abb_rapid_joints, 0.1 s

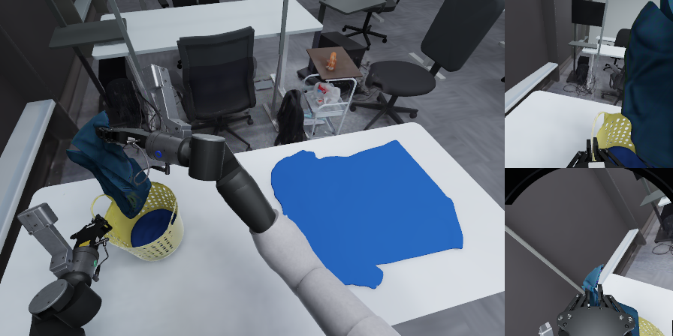R joints 56 -11 -25 -79 78 45 -28, 578 202 434, 57 81 -14, 56 -51 -65, 14. L joints 0 28 -1 -123 -58 46 42, 513 325 195, 89 14 -43, 21 -97 12, 3. Camera 137 -19 794, 60 -14 -79, -23 -97 0
T_ROB_R: MoveAbsJ [55.8,-10.8,-25.3,-79.0,78.0,45.3,-28.1], vmax, fine, tool0;
T_ROB_R: g_MoveTo 13.6;
T_ROB_L: MoveAbsJ [-0.3,27.8,-1.2,-122.6,-57.9,46.4,41.7], vmax, fine, tool0;
T_ROB_L: g_MoveTo 3.3;

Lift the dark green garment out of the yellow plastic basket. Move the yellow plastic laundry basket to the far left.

T_ROB_R: MoveAbsJ [57.1,-9.1,-23.0,-85.2,85.5,45.0,-36.8], vmax, fine, tool0;
T_ROB_R: g_MoveTo 0.0;
T_ROB_L: MoveAbsJ [-1.0,27.8,-1.6,-122.6,-58.5,47.2,42.1], vmax, fine, tool0;
T_ROB_L: g_MoveTo 0.0;
